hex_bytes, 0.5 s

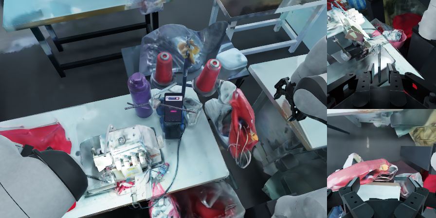R 430 728 410, 2 100 0, 30 0 -95, 85. L -369 854 220, 76 64 -11, -25 14 -96, 24. Camera 1048, 0 87 49, 100 0 0

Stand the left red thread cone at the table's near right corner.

8008008008008008000008C363A8098127DC7D5A23
